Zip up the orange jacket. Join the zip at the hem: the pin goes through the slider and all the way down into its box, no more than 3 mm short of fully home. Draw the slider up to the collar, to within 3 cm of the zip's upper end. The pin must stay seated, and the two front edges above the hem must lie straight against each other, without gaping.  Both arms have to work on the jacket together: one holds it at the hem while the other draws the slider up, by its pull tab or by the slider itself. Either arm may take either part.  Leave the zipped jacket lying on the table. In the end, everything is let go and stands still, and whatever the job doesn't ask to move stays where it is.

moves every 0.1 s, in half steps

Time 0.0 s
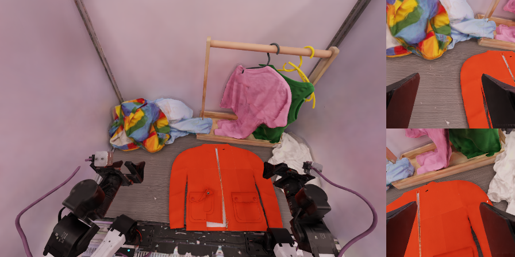C549 R590644325513515598593532483090 L443630319513513598598481490090

R490504493494498498460 L516506493500508506460
R481510485486496499460 L531512486503514514460
R468518472476494497460 L551526477503526524460
R466516462470496498480 L552536471508526532460
R467510454468498496484 L539540474510520537460
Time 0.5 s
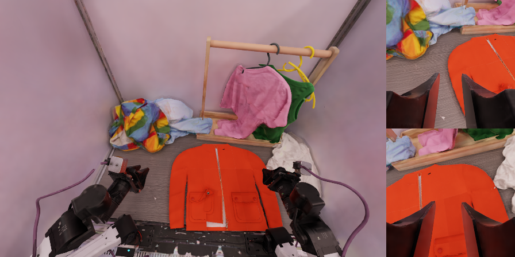C549 R582649322504528596595528488036 L456634314535514593594490466022

R475512451468502496493 L533542476512516539468
R481522451466506494500 L529542480514514541488
R485528453464508494500 L529546482514514541500
R485528453464510494500 L539550480514520543500
R487526455464510494500 L547552477513524543500
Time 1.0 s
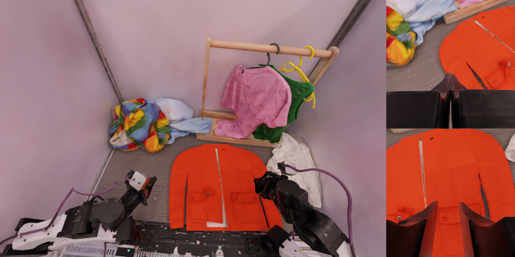C549 R572656313498550587597521490032 L467643308550518585584513448000

R487526455466510494500 L555554477513528543500
R487526457468508496500 L559552475512530541500
R487526457468508496500 L565550472512534537500
R486524459468506496500 L570550466510540535500
R482524459468504498500 L576550464508544536500
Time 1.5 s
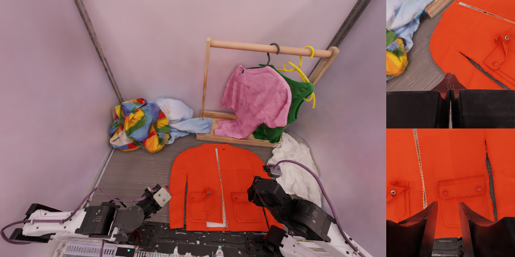C549 R566664305499570571598513488032 L478654303560528575566537434000

R476524459468502498500 L578550461508546534500
R472528458466500500500 L580552459508548534500
R468526458466498500500 L580552457508548534500
R466528460464498502500 L580552457508550532500
R464528458464496502500 L580550457506550532500
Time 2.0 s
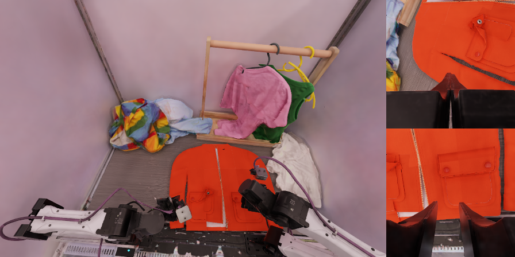C549 R560674298501585553599506489032 L491666297568543560535553423000

R464528460464494502500 L580550457506550530500
R462528458464494502500 L580548459506550530500
R462530460464494502500 L582548461506550528500
R462532460464494502500 L582544461505550526500
R462538462462492500500 L584538463505550524500
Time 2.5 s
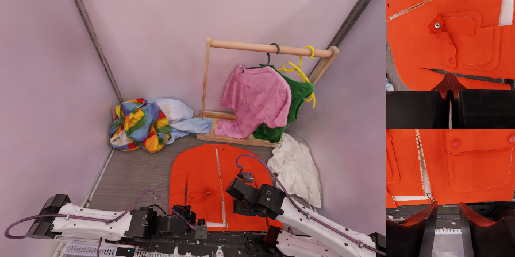C549 R553682291502595530600501492032 L502682290567562541495559419000

R460540464464492502500 L588528465505550522500
R470528474474494503500 L575502476502536508500
R475528477476494503500 L575494480502534504500
R481528479478492501500 L567494484502530504500
R485534479476492497500 L567498486504528506500
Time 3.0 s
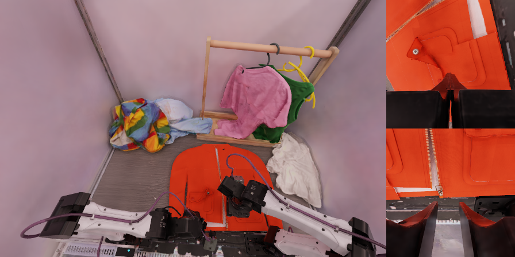C549 R547689287500599514600501495032 L512689286563572529469558424000

R493526482482492497500 L555494489502522504500
R495522484486492499500 L548492493502520500500
R499516488488494499500 L546488495500518498500
R501518490488494499500 L546490497500516500500
R504518492488494497500 L544490497500514500500
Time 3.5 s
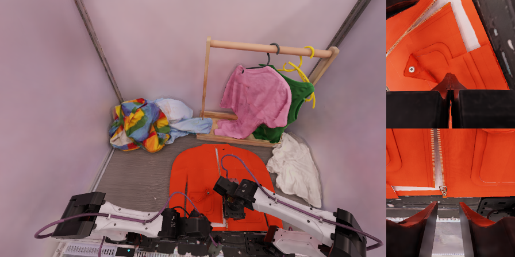C549 R545693285500600505600500498032 L517693285560576523457555429000

R506516492488496497500 L542488498500512498500
R506514494490496497500 L538488498500512498500
R506514492490496497500 L536490498500512500500
R506514492490496497500 L536490498500512500500
R508510494492496496500 L532486500500508498500
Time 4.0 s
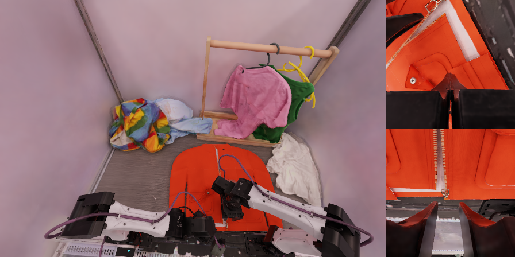C549 R543696284500600500600500500032 L520695284558579520450554432000

R510506495494498496500 L524482501500506496500
R512502495 L520480501500502494500
R512502495 L518480501500502494500
R514502495 L518480501498502494500
R514502495 L518480501500502494500
R514502495 L516482501498500494500
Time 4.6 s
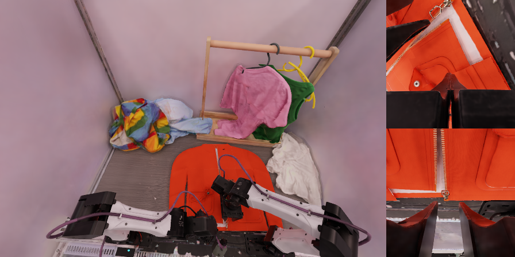C549 R544696284500600499600500500032 L522694284560578519449555433000

R510500495 L510490501
R508498494 L504498500
R508498494 L500500500
R506498496
R504498498
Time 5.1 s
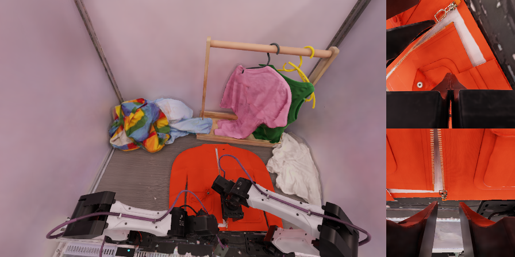C549 R544696284501600498600499500032 L523693284561577518450555433000

hold
hold
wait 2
R494504502 L502506502
R488508503 L504512502
R486518503 L508522502
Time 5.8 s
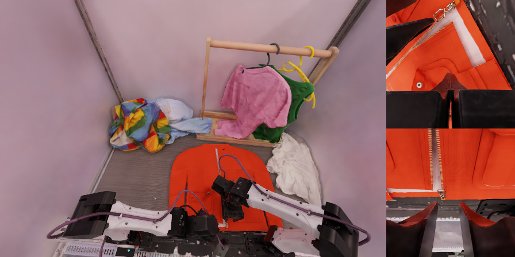C549 R545697284501600497600499500032 L523694284560578518450554433000

R486526503 L512528503500498500500
R486526503 L510522503
R486524505502500504500 L508522502
R484522505 L506518502502496496500
R484524505 L504522502
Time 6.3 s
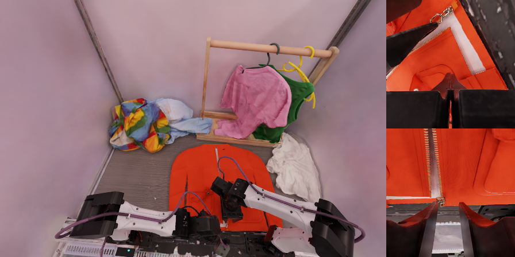C549 R545700283503600496600497500032 L525697284560578518450554433000

R484520505 L498524502
R486514505 L494528502
R486508505 L490530501
R486506505 L488534501
R488506503 L484532501
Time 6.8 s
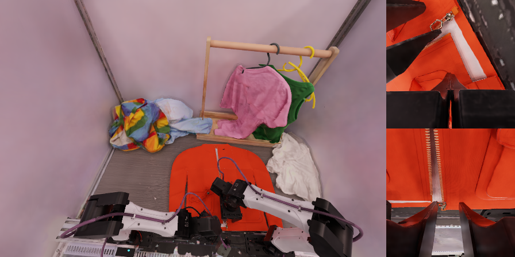C549 R544702284502600497600498500032 L527699284561577518450555433000

R490506503 L484526501
R492504500 L484520501
R494502500 L484520501
R496502500 L482520501
L484518501
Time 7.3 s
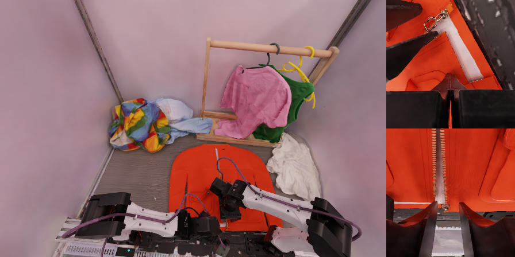C549 R543703284501600498600499501032 L526701285561577519451555433000

L492510500
L492508498
L494508498
L494508498
L496504500
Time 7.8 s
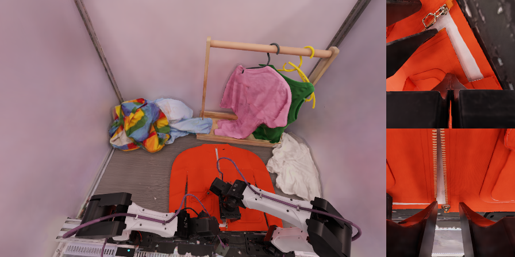C549 R543703284501600498600499500032 L525702285560577520452556432000

L496502498
hold
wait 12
R498498500500498498468 L500504500
R494498500500498498468 L504504498
R494498500500498498480 L510504495
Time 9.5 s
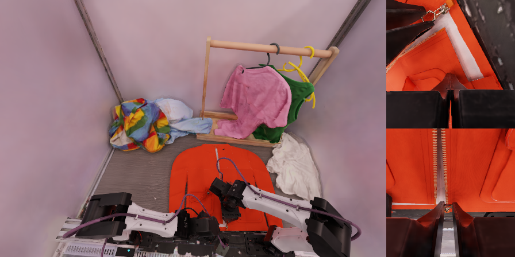C549 R543703284501600498600499501013 L525702285560577520452556432000

R494498500500500500487 L516504495
R494496502500500502487 L518504495
R492494502500500502487 L524504493
R494494500 L527504490
R494494500 L525504491
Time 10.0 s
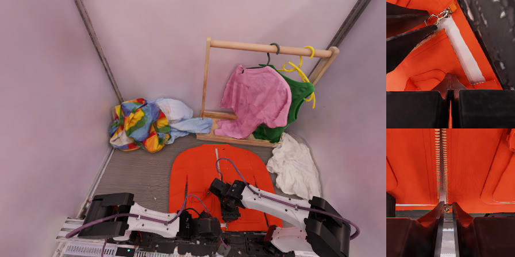C549 R543703284501600498600499501013 L527702285560577521452556432000

R494494500 L522504491
R492494502 L516504491
R494494502 L514504491
R494494502 L514504491
R494496502 L514504491
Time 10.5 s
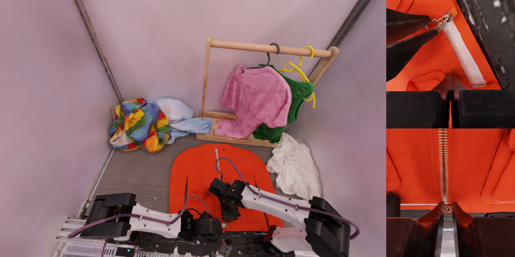C549 R543703284501600498600499501013 L528702285560577522452556432000

R496498502 L512504493
R496498502 L508504494
L508502494
L508504494
L506504496
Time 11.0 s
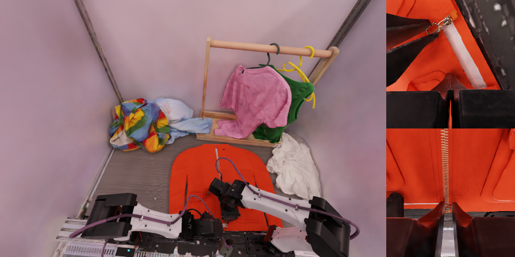C549 R543703284501600498600499501013 L528702285560577521452556432000

L506504496
L504504496
L502504496
L502502496
L505504490
L507504486
L509504475
L504504470
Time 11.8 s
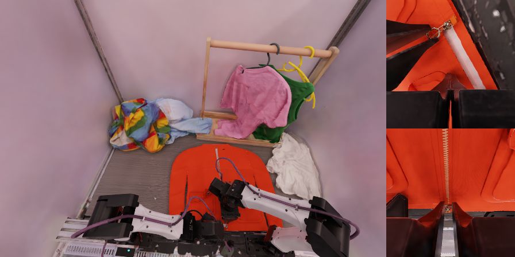C549 R543703284501600498600499501012 L529702283560577522452556433000

L504504466
L502504468
L502504472
L503504474
L503504474
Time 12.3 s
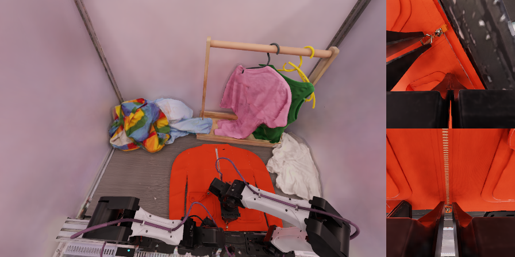C549 R543703284502600498600498501012 L529702279560577522452557433000

L504504470
L503504476
L503504484
L503504490
L503504490
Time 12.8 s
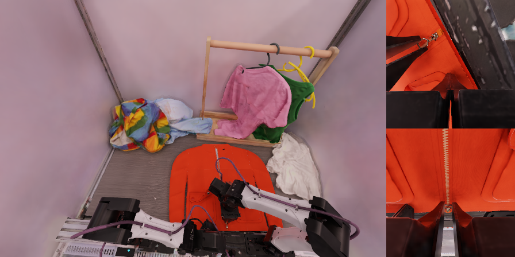C549 R543703284502600498600499501012 L530702277560577522452557433000

L503504490
L501504490
L503504490
L501504490
L503504490
R501500512504500500490 L503506488
R499500524506498500490 L505510488
R499498546514498501490 L505512486
R496496568520498501490 L507512486
R496492596528500502490 L505514486494502498500
R495492618538500502490 L505512484494504498500
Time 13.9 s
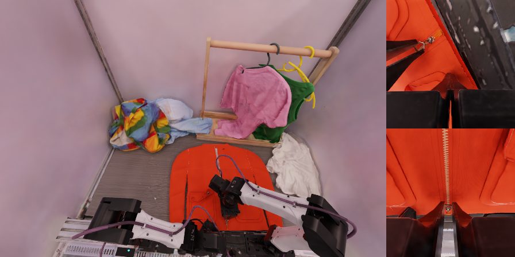C549 R543702288502600498600498501012 L530702278560577524453558433000

R493492621542498502490 L503512484492504500500
R491492631546496501490 L503512484492504500500
R492490641550496501490 L503512482492504500500
R492490635548498501490 L503512482492504500500
R492488641550498501490 L503512482492504500500
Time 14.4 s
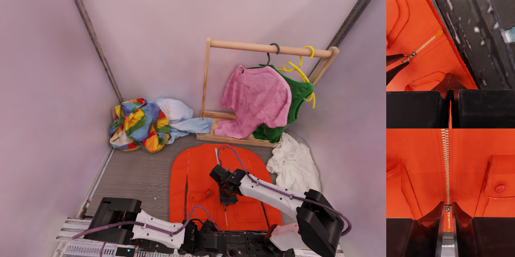C549 R543702301501599511600499501012 L530702278560576524453558433000

R492488645552498501490 L503512482492504500500
R492490635548498501490 L503512482492504500500
R492490639550500501490 L503512482492504500500
R492492643550500501490 L501512482492504500500
R492492633548500501490 L501514482492506500500
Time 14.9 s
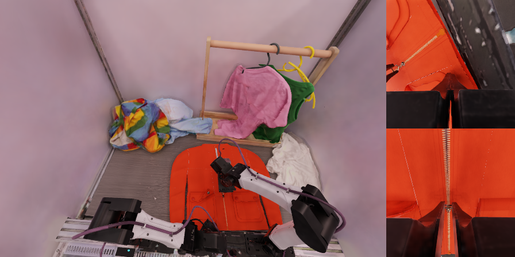C549 R542701319501596529600499503012 L530702278560576524454558433000

R492490639548502501490 L501514482492506500500
R490486641550502503490 L499514482492506502500
R492486633546502503490 L499516482492506502500
R492488635548502503490 L497516482492506502500
R492488637548502503490 L497516482492506502500
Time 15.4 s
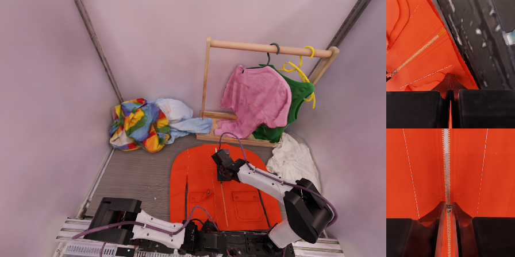C549 R542700336500589546600499503012 L531702278561576524454558433000

R493490625544502501490 L497516482492506502500
R493492627536502502490 L497516482492506502500
R495494626528502502490 L497516484492506502500
R495496618522500501490 L497516484492506502500
R497496616518500501490 L497516484492506502500
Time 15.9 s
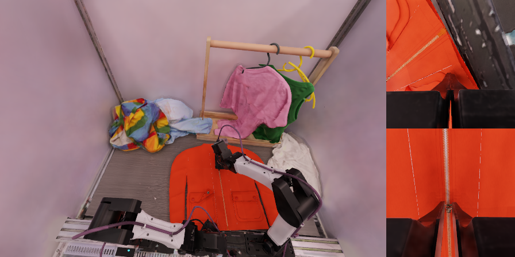C549 R541699355500582557600499502012 L531702278561576524454558433000

R498498610514498501490 L497516484492506502500
R500500602510498501490 L497516484492506502500
R500500604508498502490 L497516484492506502500
R500502602508498502490 L497516484492506502500
R501502596506498500490 L497516484492506502500
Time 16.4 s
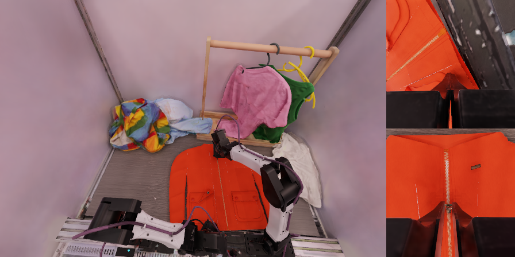C549 R540699373500580560600499501012 L531702278561576524454558433000

R503502586 L497516484492506502500
R504502572 L497516484492506502500
R503504560 L497516484492506502500
R505504552 L497516484492506502500
R504504540 L497516484492506502500
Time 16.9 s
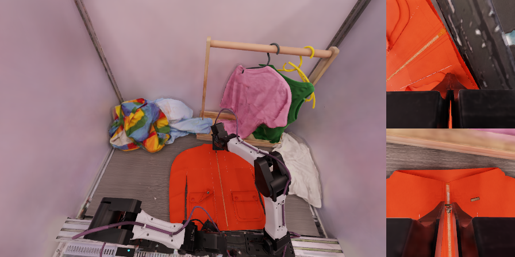C549 R539699384500580560600499502012 L531702278561576524454558433000

R506504536 L497516484492506502500
R506504534 L497516484492506502500
R506504536 L497516484492506502500
R506504538 L497516484492506502500
R506504538 L497516484492506502500
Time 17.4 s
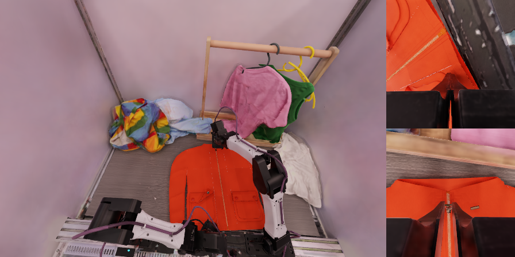C549 R539699387500580559600499502012 L531702278561576524454558433000

R506504538 L497516484492506502500
R506504534 L497516484492506502500
R506504528 L497516484492506502500
R507504522 L497516484492506502500
R507504520 L497516484492506502500
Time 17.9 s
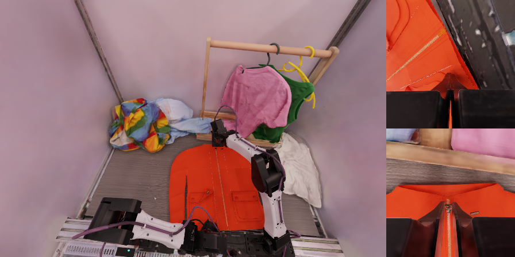C549 R539699389499580559600499502012 L531702278561576524454558433000

R507504520 L497516484492506502500
R507504520 L497516484492506502500
R507504518 L497516484492506502500
R507504514 L497516484492506502500
R506504508 L497516484492506502500
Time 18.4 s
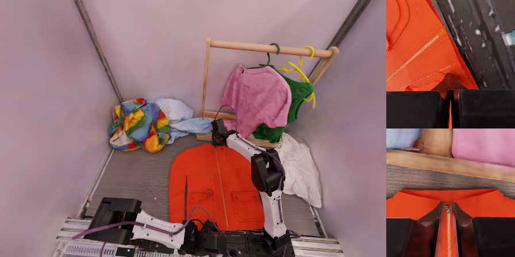C549 R539699391498579561600500503012 L531702278561576524454558433000

R506504504 L497516484492506502500
R506504504 L497516484492506502500
R506504504500502498540 L499512490492506502500
R506504504500502498540 L502508494492506502500
R506502502500502498540 L504504500492506502500
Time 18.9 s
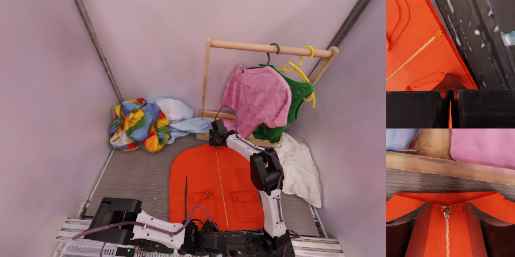C549 R540701392499580561600500503051 L531702277561576524454558433000

R504486498502502500540 L506498504494506502500
R500468492502500500538 L508494504494506502500
R501460486502500500525 L510488505494506502500
R501442478 L510480507496506500500
R500426468 L509470510
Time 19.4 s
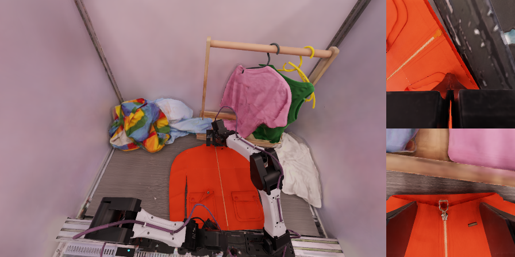C549 R540702392499580560600500502089 L531702278559578521452555431000

R499402454 L505448514
R499380444 L501426516
R498368436 L493396516502504494500
R500372430 L493368516501502488500
R497390420 L489356517503502484500
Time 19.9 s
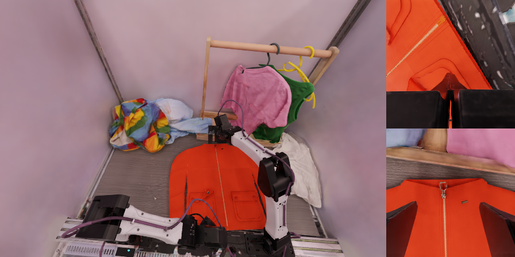C549 R541685387498578562600500503089 L527694278555581519449551431000

R497404416 L481358515503502484500
R500432432 L483396515503502488500
R503454446496504498500 L493430514505502490500
R506472460496504498500 L505456514506502492500
R504482466496504498500 L511464513505502490500
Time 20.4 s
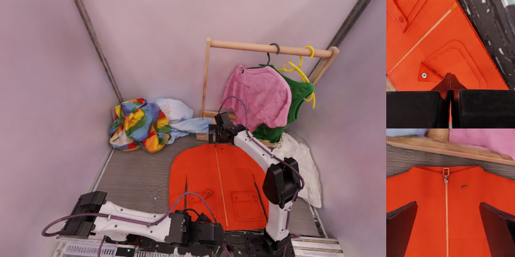C549 R540677381498578562600499504089 L522683279555581519449551431000

R502480470 L517460513505502486500
R500480472 L523458513503502484500
R501480476 L523458511503502484500
R501482482 L523460509503502484500
R503492488 L518470503501502486500
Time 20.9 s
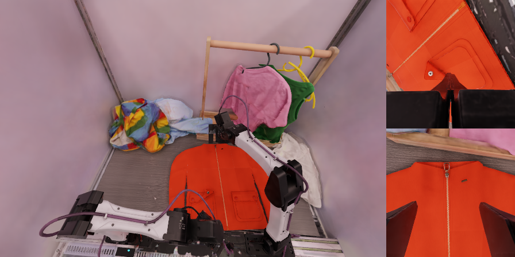C549 R540673378499578563600500502089 L523679280558579520450554432000

R504506494 L512484501502500492500
R504516498 L506498500
R502514500
R500508502 L500504500
R498506504 L500506500
